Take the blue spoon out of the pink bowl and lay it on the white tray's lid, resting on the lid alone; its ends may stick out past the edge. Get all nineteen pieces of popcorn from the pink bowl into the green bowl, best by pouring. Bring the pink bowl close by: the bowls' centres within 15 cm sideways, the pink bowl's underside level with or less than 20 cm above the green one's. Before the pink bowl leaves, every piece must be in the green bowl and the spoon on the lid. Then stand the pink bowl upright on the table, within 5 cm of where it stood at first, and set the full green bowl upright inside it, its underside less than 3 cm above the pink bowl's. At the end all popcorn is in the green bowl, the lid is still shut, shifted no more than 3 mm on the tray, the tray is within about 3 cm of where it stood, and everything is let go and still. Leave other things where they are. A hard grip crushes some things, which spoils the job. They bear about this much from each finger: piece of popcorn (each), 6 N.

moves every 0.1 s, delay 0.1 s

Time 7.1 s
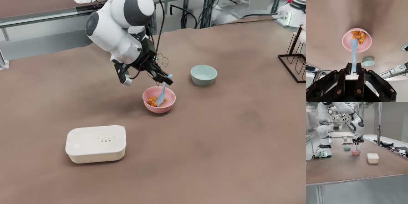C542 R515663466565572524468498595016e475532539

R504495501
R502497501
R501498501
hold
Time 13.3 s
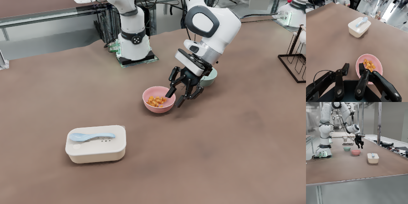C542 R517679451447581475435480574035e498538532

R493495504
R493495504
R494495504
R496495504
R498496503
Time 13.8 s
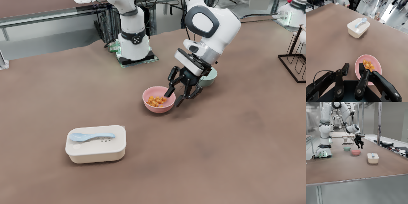C542 R516678451445580476436479574035e498538532

R499496502
R499498501
hold
hold
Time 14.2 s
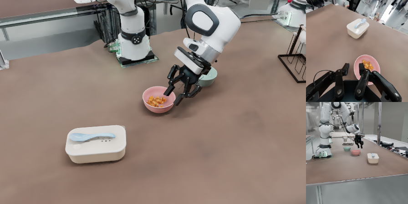C542 R516677452445580475436479574035e497537533

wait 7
R501506500
R501511500
R500521502
R500530503
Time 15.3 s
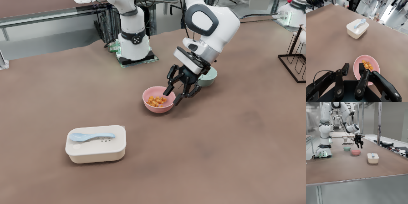C542 R515678452445580475436479574035e497537533

R501533503
R501534502
R502526500
R502519498
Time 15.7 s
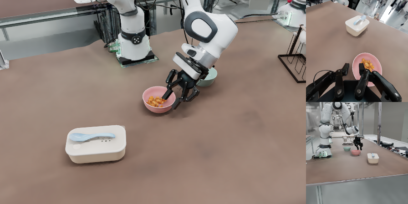C542 R514684454444579475436478574035e499539530

R502512497500500498488
R503508496500500498488
R503506495500500498482
R503506495500500498488
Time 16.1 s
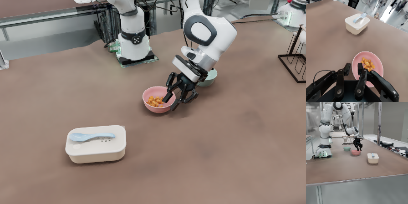C542 R514687455444579476436477574024e500540528

R503506495500500498485
R503506495500500498489
R502506496500500498488
R501505497500500499492
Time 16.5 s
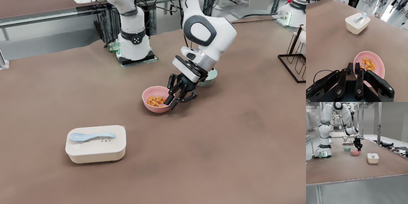C542 R514687454445580476436478574006e500540528

R501503498500500500494
R502502498
R502501498
R502499499
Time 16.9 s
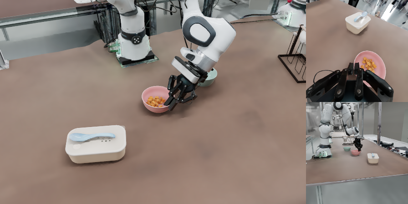C542 R514688454445580476436479574003e500540528

R503492501
R505485503500499499497
R515477513502498497497
R525470524504496496497
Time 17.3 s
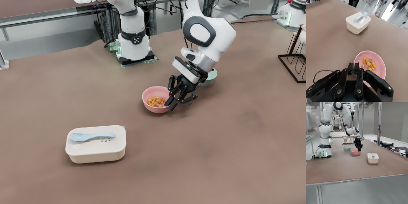C542 R515688453446580475436479574003e500540528

R539465540507494493497
R547463553509493492497
R549464562510492491497
R548465566510491491497
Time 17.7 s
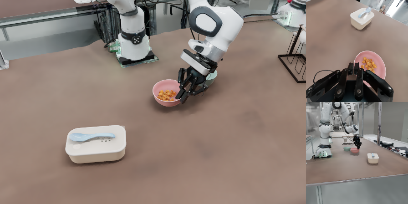C542 R528682461454586478431481570003e499537534

R545467567510491491497
R544468567510491491497
R544471567511491491497
R545474566511491491497
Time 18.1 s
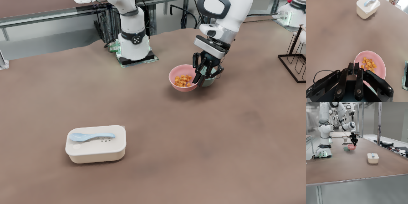C542 R546675477465592483423483562003e496533543

R545479566511490490497
R546484565511490490497
R547487565511490490497
R548490564511491489497
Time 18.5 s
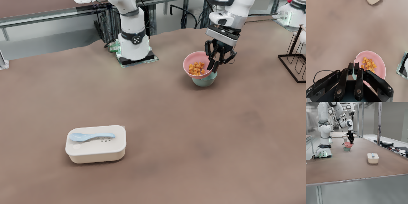C542 R562671495477597490417486553003e495532549

R548490562510491490497
R548490559510491490497
R541490550508492492497
R534491541507493493497
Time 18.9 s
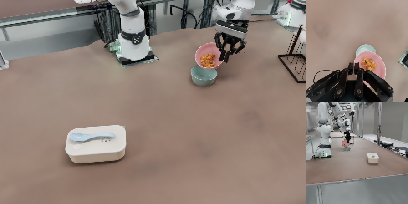C542 R578670511488599497411491545003e496532551

R520494527506495496497
R510496517504497498497
R504497511503498499497
R502497509503499500497
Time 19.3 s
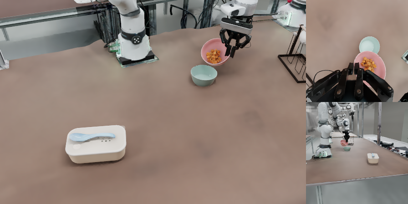C542 R584669518493600500409493542003e497532552

R501496509503499500497
R501496509
R501496508
R499496507
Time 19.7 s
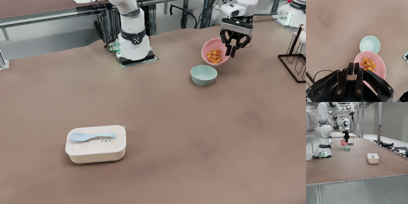C542 R585669519494600502409494541003e497532552

R498497505
R497497503
R496497501
R497497500
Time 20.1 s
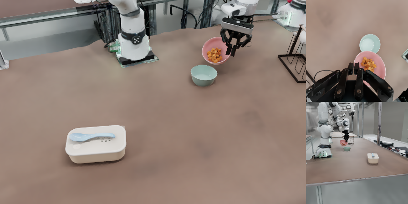C542 R585669520493600503409493540003e497532553

R498498500
R498498500
R498499500
hold
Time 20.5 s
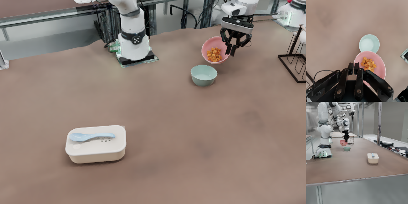C542 R585669520493600503409492540003e497532553

hold
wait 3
R497500499503500498497
R496500498506500495497
R493500493511500490497
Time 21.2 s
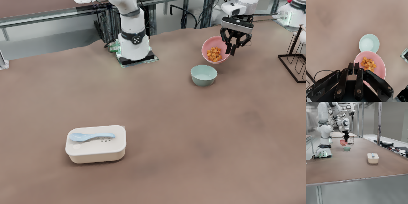C542 R585668520493600503409492540003e496532553

R490499487515500486497
R488499481518501482497
R487499477520501480497
R487500476520501479497
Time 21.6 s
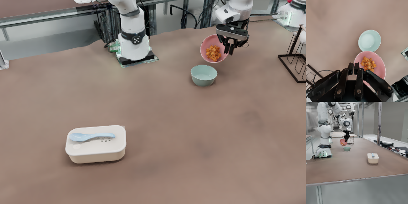C542 R583667520506597524408496539003e493531552

R486501478521501479497
R486502481521500481497
R487504481522500482497
R489507482521500484497
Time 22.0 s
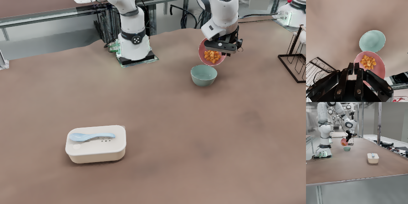C542 R579665515527585544409508540003e491531548

R492508480520501485497
R494509479518501486497
R495510480518501487497
R495511480518500488497
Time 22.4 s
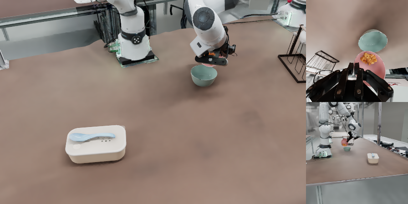C542 R575665513540569560411515542003e493534540

R495512480518500488497
R494514479518501488497
R493515478518501488497
R492516479518501489497
